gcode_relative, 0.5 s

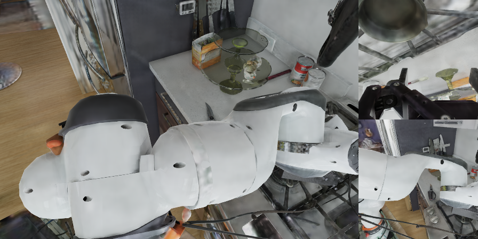R 494 -324 143, 52 43 -74, -51 85 14, 82. Camera -89 -359 779, 52 41 -75, 62 -78 0

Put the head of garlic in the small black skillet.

G91 G1 X41.7 Y38.5 Z18.9 A0.3 B-4.2 C5.1 S82.3
